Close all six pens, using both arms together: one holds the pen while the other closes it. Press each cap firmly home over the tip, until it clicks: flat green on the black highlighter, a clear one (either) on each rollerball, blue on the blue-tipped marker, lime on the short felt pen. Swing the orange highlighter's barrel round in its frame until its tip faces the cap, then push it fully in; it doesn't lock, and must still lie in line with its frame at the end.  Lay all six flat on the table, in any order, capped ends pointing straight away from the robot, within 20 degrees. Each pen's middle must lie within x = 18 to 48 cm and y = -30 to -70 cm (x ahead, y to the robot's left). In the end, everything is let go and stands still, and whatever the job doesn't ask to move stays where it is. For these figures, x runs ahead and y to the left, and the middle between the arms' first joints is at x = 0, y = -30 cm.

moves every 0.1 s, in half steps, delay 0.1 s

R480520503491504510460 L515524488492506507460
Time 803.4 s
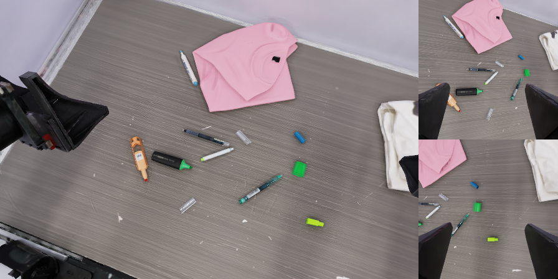C570 R577616281504559580592530474089 L450607303554534577581454464089

R462538507480508520460 L530548478485514516460
R460542506478510523460 L534552475483516517460
R450552508473512527475 L537568474481518524477
R447550506472518527480 L535576474480518528481
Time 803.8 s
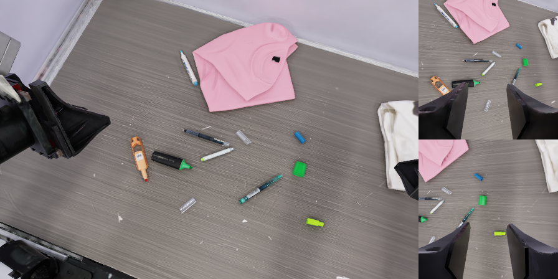C570 R573621282500566575589534470041 L454611300557541571580455461041

R453538506476516521492 L530566476484516525492
R448546508471518521500 L529568475484516527500
R448548508471522521500 L527572475485516529500
R456536507476520517500 L526562478488516526500
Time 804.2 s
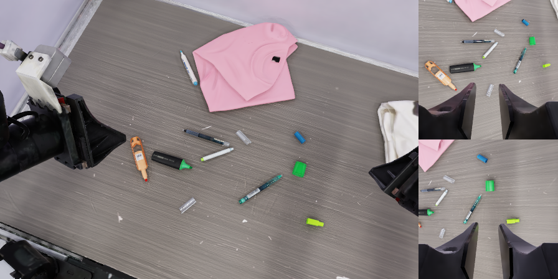C570 R565630283497576564583538460027 L460621296558554561581460458028

R450536509476522515500 L527564475489518527500
R451540511472524512500 L528566477489518529500
R452536513474524510500 L526562478491518529500
R447542513473524508500 L525562476491518529500
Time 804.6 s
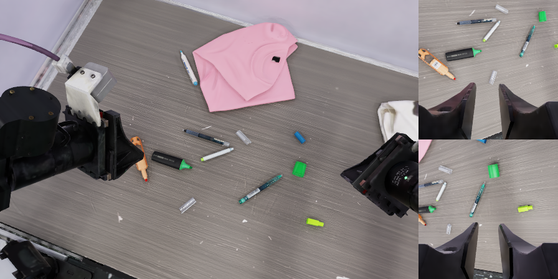C570 R556639284495585552577536448027 L466631292556566551582467453028

R449544512472528506500 L523564477491518529500
R453538511474526503500 L523562477493520528500
R449544512475526501500 L525564476493520528500
R449548512473528497500 L523564475496520529500
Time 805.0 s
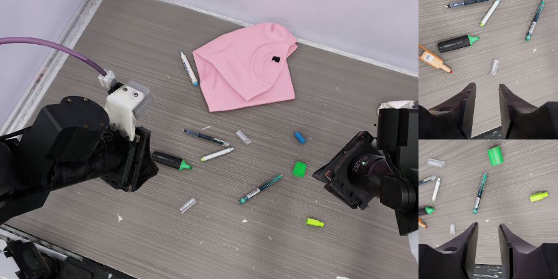C570 R547648285496592538571529436027 L471640289552575542580474447028

R448552510473528495500 L523564475496520529500
R447554513474528492500 L523564475496520529500
R449558512474528488500 L520564478496520529500
R450560509476528485500 L520562480498522529500
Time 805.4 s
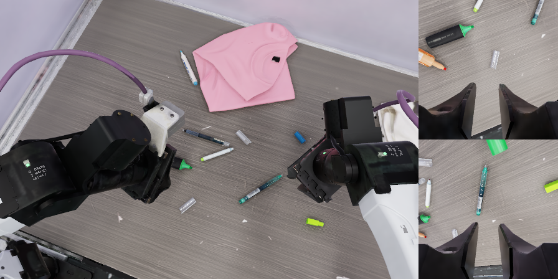C570 R538658286501597524565518427027 L476649285546582534578482440028

R467538508484522486500 L514546484499516522500
R472544506487520488500 L516544486501518521500
R478548504489520487500 L521544486501518521500
R476556509490518484500 L524552485502520523500
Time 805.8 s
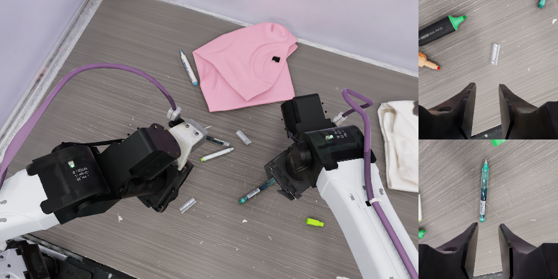C570 R531668287507599514560507420027 L478657281538588528574489434028

R476550509491514486500 L524544489500518519500
R484526510497510491500 L523534494504514511500
R497500514504508492500 L523524500506512506500
R504484516507508495500 L524522502506512504500
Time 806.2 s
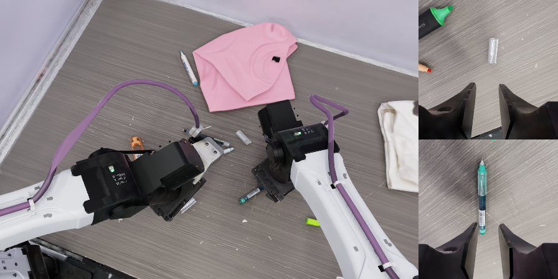C570 R528677286512599506556498417027 L480666278530593522569495428028

R503484514507506495500 L520526501505510507500
R502484512505504496500 L515524501505508507500
R502484512505504496500 L515520499504508505500
R503486508 L515516499505508502500
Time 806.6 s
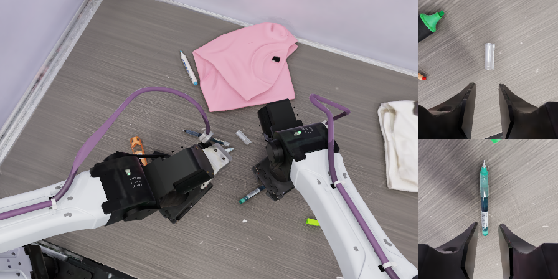C570 R528677288513599508555500416027 L482670278528593522567497426028

R502492499 L513516500504508505500
R502498495 L511520500504508505500
R501498496 L506520500502506506500
R498498494 L506514500503506503500
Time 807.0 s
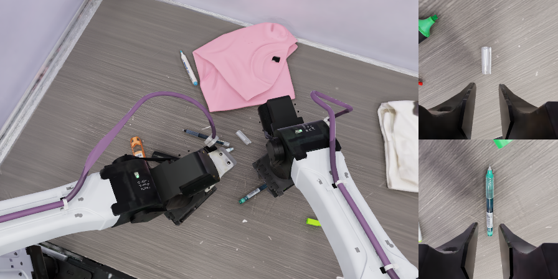C570 R528676289514598510553501415027 L484672277527594521565498424028

R499498496 L504506501503504503500
L503506501503504503500
L500506500503504503500
L500506500503504503500
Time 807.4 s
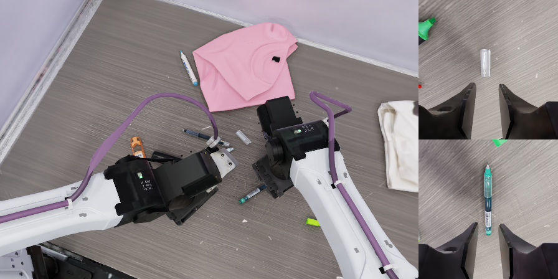C570 R528676288515599509554500416027 L484673277528594521565498424028

L500504500
L500504500
hold
hold
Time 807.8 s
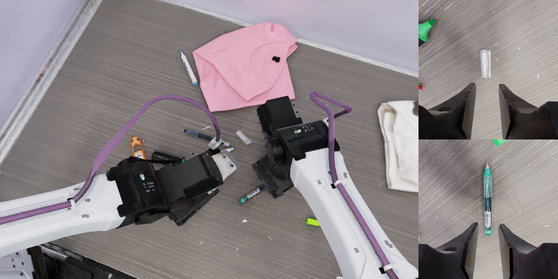C570 R528676288515599509554500416027 L484674277527594522564500423028

hold
hold
R504516505 L503518509500498500500
R509532507 L504532518500496500500
R509534507 L504534518
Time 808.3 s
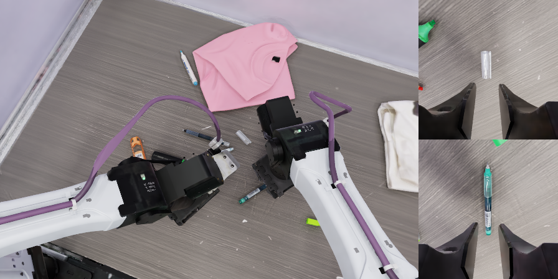C570 R528676289514599509554500416027 L485675278527594522564500423028

R510546503 L501534515
R508556497 L503526514
R508558493493498498500 L505522513
R510558492493498498500 L503522514
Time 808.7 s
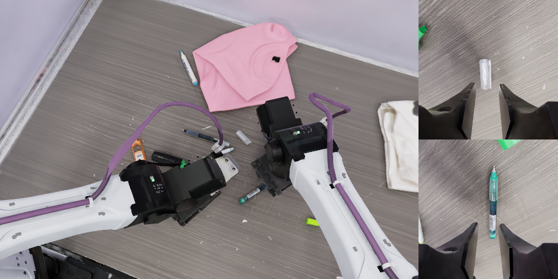C570 R528677290514598512554502416027 L485680278526594522563501423028

R510554492493498498500 L502520512
R510546492493498498500 L500514513
R510544492493498498500 L500510513
R511542490493498498500 L500508513
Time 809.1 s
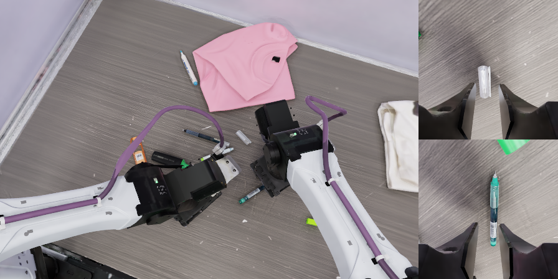C570 R528681290514598511554502416027 L486683278526594522563501422028

R511542490493498498500 L498508511
R510542488493498498500 L497510510
R510542488493498498500 L495510510
R512542487493498498500 L495510510
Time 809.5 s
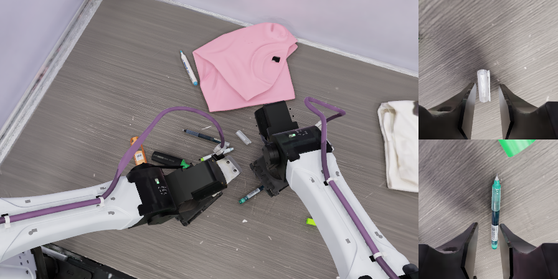C570 R527682291514598512554503416027 L486684278527594522563501422028

R512542487493498498500 L495508510
R512542487493498498500 L495508510
R512538487493498498500 L495506510
R512536487492498496500 L495504510
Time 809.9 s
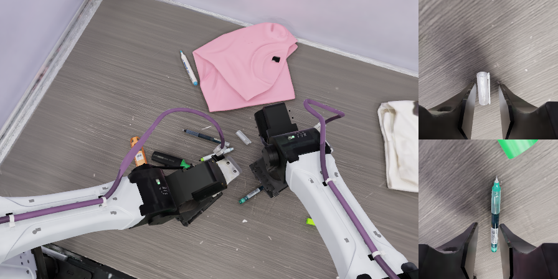C570 R527683291514598512554503416027 L486685278527594522563501422028

R512534487490498497500 L495502510
R512534487490498497500 L495502510
R512534487490498497500 L495502508
R511528490493500498500 L497500503
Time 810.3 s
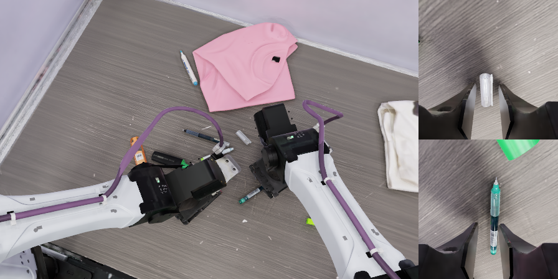C570 R528685290514598511554502416027 L486686279527594523564500423028

R510516492
R506506498
R506506498
R506506498 L500502500
R506506498 L500506500
R506506498 L500506500
R506506498 L500508500
R506506498 L500508500
R506506498 L500508500
R506506498 L500508500
R506506498 L500508500
R506506498 L498508501
R506506498 L500508500
R506506498 L500508500
R506506498 L500508500
R506504498500500500473 L500506500500500500472
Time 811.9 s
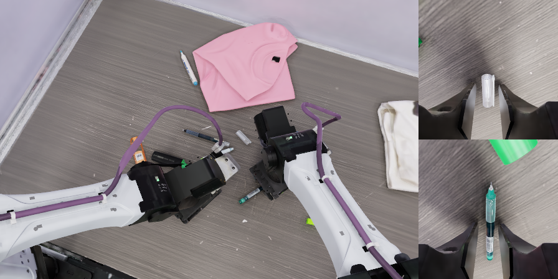C570 R528687289514599509555500416027 L486686280527594523564500423028

R506500498500500500473 L499502498500500500472
R504500501500502500484 L496502499499498503483
R502500499500502500493 L494502500499498503490
R500480500500502500493 L492482496499498503490
